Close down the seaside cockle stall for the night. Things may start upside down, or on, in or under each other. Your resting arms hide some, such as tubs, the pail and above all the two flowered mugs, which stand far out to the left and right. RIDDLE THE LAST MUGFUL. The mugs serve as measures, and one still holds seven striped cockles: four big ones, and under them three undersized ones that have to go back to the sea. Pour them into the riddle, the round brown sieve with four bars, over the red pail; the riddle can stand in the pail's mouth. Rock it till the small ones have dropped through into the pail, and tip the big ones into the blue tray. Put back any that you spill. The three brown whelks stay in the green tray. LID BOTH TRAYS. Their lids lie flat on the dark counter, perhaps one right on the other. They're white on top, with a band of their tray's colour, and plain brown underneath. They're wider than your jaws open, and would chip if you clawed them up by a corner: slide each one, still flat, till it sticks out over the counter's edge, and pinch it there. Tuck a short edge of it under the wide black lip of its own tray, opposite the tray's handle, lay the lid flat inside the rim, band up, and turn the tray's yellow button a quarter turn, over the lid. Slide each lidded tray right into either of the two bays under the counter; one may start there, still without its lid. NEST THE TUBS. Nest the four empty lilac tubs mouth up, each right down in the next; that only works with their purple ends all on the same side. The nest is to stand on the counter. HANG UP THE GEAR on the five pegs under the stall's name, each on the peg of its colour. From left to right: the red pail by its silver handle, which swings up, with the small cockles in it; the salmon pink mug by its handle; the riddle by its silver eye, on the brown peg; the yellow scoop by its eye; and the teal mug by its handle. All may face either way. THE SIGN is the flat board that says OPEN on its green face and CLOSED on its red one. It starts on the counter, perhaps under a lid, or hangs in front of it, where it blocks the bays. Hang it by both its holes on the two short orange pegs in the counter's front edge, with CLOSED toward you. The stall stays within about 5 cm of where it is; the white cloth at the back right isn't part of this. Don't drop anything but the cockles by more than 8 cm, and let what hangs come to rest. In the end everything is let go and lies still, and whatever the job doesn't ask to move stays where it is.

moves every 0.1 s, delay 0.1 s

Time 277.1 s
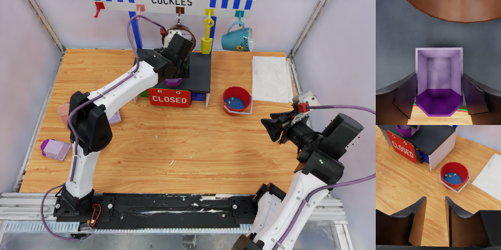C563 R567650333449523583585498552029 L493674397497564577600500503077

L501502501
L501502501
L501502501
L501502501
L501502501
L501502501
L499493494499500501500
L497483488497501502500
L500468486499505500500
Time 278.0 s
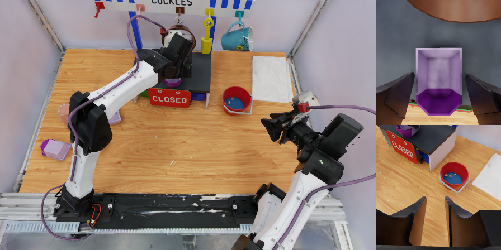C563 R567650333449523583585498552029 L493674397497565576600501503084

L503453485502510497500
L489460481504521496500
L474471476505532496500
L457492468503538499500
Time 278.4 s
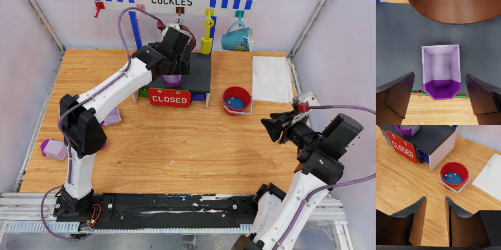C563 R567650333449523583585498552029 L491665392504564577600499495084

L450501472503540499500
L455510475504542499500
L460519472503545500500
L463526470503546500500
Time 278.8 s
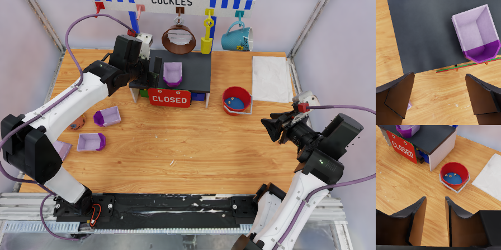C563 R567650333449523583585498552029 L469665382525565572595500468084

L462528470503547500500
L463530469503546499500
L463532467503546498500
L463535464502545498500
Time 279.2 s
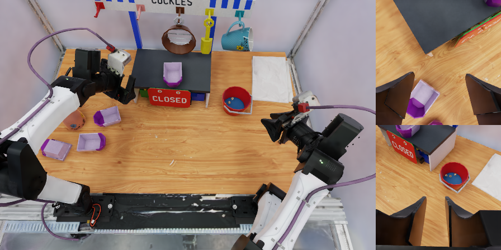C563 R567650333449523583585498552029 L449675374545566561580501440084

L462538459500545497500
L461537461499543497500
L461540463498542496500
L469541473498535495500
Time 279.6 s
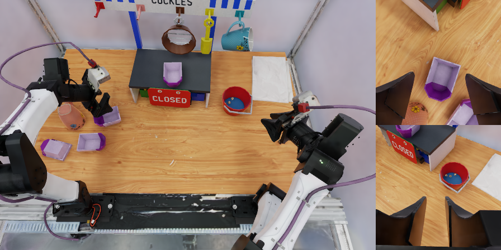C563 R567650333449523583585498552029 L430685366558568545558505418084

L476536485501529494500
L498529491501520492500
L513525495499512491500
L519514497499507491500
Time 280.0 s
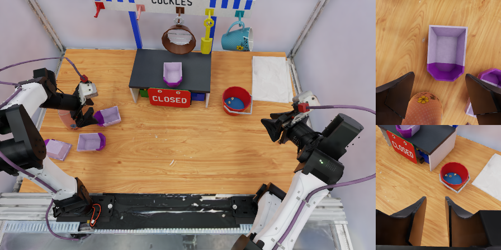C563 R567650333449523583585498552029 L419697362564571530539504408084

L519508496498504490500
L518506494497504490500
L517506493496503490500
L517506492496503490500
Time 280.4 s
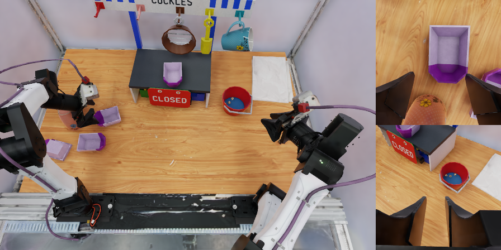C563 R567650333449523583585498552029 L419698363564571530537506407084

L517506492496503490500
L516505492496503490500
L512502494497502492500
L508499497499501495500
